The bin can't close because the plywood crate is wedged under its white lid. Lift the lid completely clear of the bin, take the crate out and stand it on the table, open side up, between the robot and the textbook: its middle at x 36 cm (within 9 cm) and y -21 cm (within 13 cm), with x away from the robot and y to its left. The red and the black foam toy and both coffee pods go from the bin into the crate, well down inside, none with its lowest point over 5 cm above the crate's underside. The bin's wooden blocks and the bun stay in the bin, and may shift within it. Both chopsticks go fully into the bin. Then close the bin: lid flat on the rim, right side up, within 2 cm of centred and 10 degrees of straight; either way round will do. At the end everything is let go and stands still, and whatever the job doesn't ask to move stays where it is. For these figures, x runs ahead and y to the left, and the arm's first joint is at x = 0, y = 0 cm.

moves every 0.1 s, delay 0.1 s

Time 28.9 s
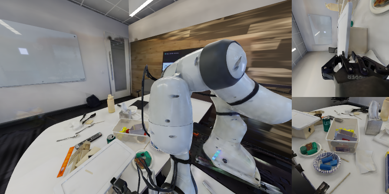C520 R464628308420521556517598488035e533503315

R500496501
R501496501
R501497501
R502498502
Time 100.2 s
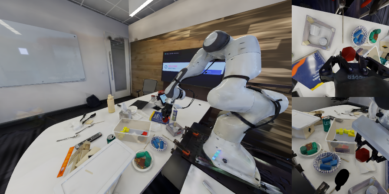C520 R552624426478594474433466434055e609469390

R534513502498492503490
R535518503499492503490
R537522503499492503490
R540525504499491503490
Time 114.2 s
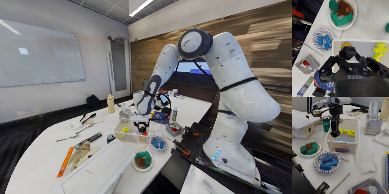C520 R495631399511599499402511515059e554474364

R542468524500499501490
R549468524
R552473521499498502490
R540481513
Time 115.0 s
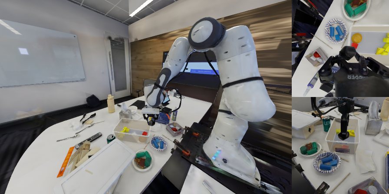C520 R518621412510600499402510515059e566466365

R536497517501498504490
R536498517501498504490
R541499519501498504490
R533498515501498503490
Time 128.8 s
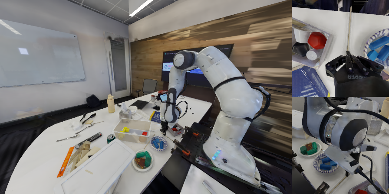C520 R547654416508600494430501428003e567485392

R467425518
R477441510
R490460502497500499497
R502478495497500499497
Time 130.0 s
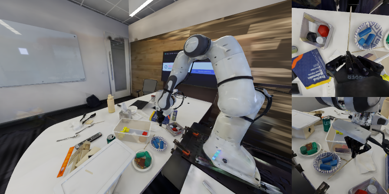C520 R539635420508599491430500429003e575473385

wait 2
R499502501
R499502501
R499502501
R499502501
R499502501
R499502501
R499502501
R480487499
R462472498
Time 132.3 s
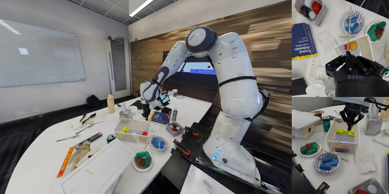C520 R502618418509599494452499412003e568471377

R459509508501486498497
R457511508501485498497
R452512509501484499497
R460511508501487499497
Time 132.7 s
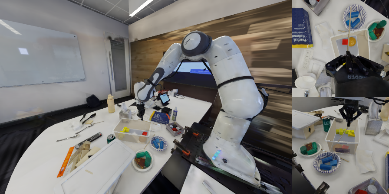C520 R490619418510599495464499407003e563476379

R459515508501488499497
R457517508501488498497
R453520509501487498497
R460518508502489498497
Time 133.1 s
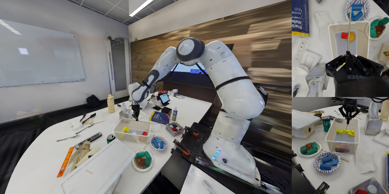C520 R479621418510599496476498403003e557483381

R461525508502492499497
R462530509502494499497
R460535509502495498497
R468530510502496498497
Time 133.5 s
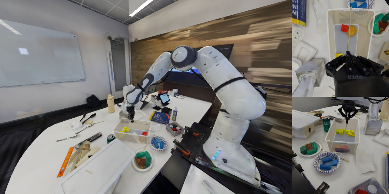C520 R468626417510599496482498402003e551492382

R473537510502497498497
R480541511503498499497
R484543512503499499497
R487541512504499499497
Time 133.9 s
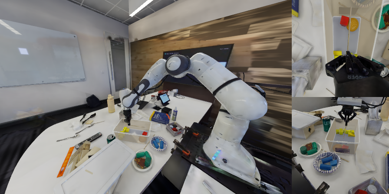C520 R462636417511599495484497401003e546502384

R489532512504499499497
R491527511504499499497
R493522511504499499497
R495520511505499499497
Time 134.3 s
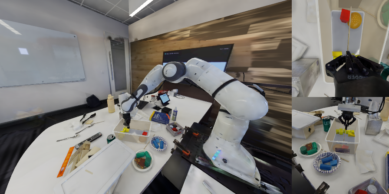C520 R461643417511599494483496401003e543509384

R496519511505499499497
R497518510505499499497
R497517510505499500497
R497517510504499500497
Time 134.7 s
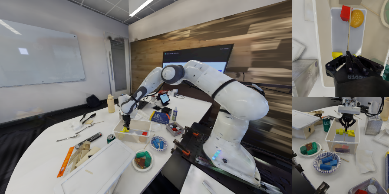C520 R460647417512599494483496401003e543512385

R496517510504499500497
R496514510505499500497
R496512510505499500497
R496509510505498500497
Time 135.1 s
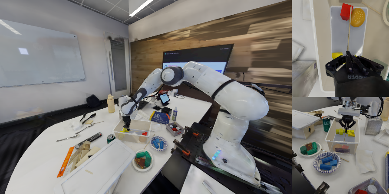C520 R461649417512599494483496402003e542514385

R496508510505498500497
R497507510505499500497
R497507509505499500517
R497507507504499501517
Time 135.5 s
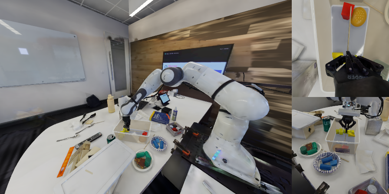C520 R460650419513599496485498401003e542515384

R497505505503500501516
R498503503501501501508
R499501502
hold
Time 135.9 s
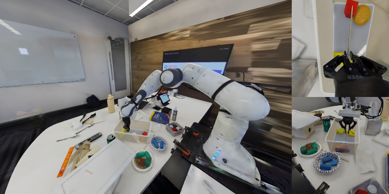C520 R460651420512599498486500401020e541516384

hold
hold
hold
hold
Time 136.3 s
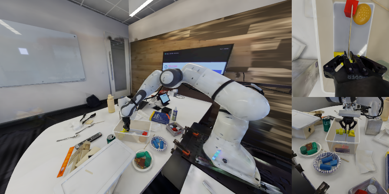C520 R459651420512599498485500401020e541517384

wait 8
R501499498
R500499498
R500499498
R500499498
R501499498
hold
hold
hold
hold
hold
R500479500
R500459500
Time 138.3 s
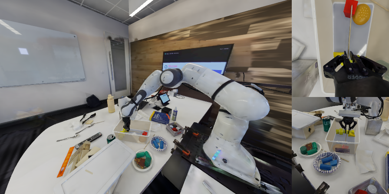C520 R459651420511599498484500401020e542514384

R507441501500504501500
R516431501499508501500
R529438500497515501500
R538448498494521502500
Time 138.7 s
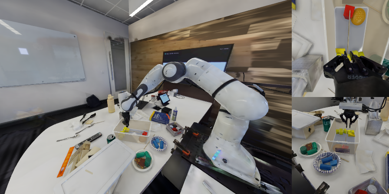C520 R459635422508600498479500402020e546504385

R543462497493525503500
R543471497492526504500
R541478497492527505500
R538481497492527505500
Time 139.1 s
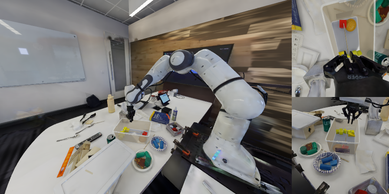C520 R470625423503599490456492410020e555491386

R536483497492528504500
R534484498492528504500
R531484498491527503500
R530485499491527503500
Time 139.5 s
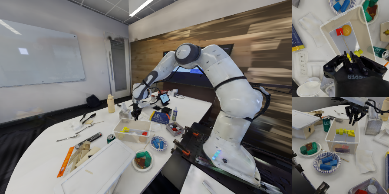C520 R481622424495598482434484426020e563484388

R529486500490527503500
R528487501490527503500
R527488501490527502500
R526489501489527501500
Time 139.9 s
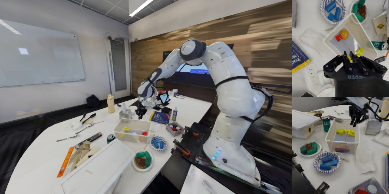C520 R491620425488596474418476448020e570479389

R525490501489527501500
R525491501488526501500
R525493502488526500500
R525494502487526500500
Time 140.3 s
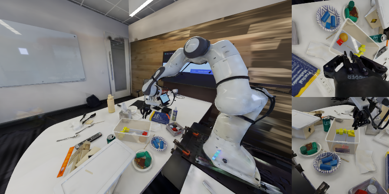C520 R500619426480593468408471473020e577477390

R525496501486525499500
R525497500485525499500
R525499499484524499500
R524500498483524498500
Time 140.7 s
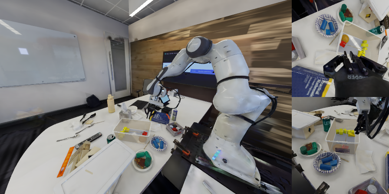C520 R510621427473589463404471500020e582476392

R524503498482524498500
R524506498482523498500
R524512499481523497500
R524518499481523497500
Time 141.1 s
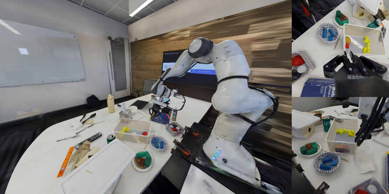C520 R520623425467584457406476526020e587477395

R523525498480522497500
R522531497479522497500
R513524499484516498500
R504528499489511500500
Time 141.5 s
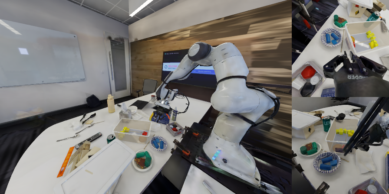C520 R530631423461578450413487547020e591481399

R495529499493506501500
R491530499495504502500
R491530501497504502500
R492527505498504502500
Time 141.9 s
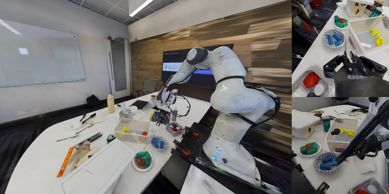C520 R531638419460575447415491551020e592486403

R491524506500503502500
R489520508
R488518508
R487516508
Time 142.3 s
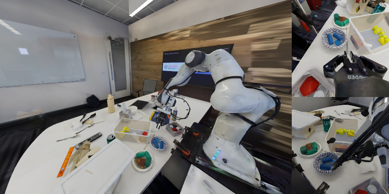C520 R531643417459575447416492553020e591490406

R486516508
R485515507
R485516507
R486514507
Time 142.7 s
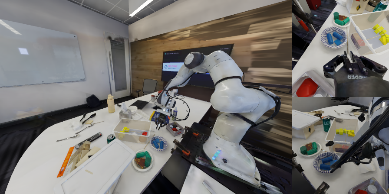C520 R531645417459575447416492553020e591492407

R487511508
R488509509
R488507510
R488507510
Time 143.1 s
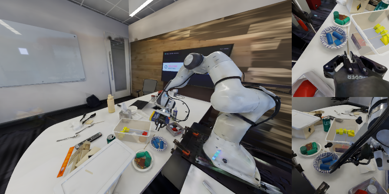C520 R530646416459574447416492553020e590493408

R488507510
R491507508
R495506505
R499504503
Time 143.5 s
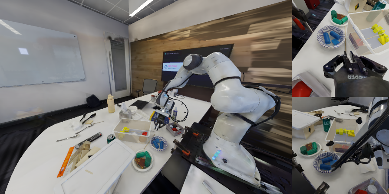C520 R527647418457574448416489554020e589495408

R502502502
R503500501
R502498500
R501498499
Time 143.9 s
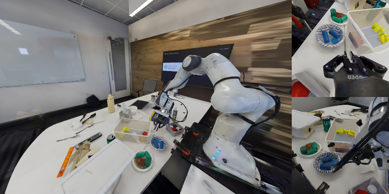C520 R527649419457574449416489554020e589496408

R501498499
R501498499
R501497499
R501497499
R501497499
R501497499
R496506493499500500493
R493512489499500500493
R491518486499500500494
R491521485
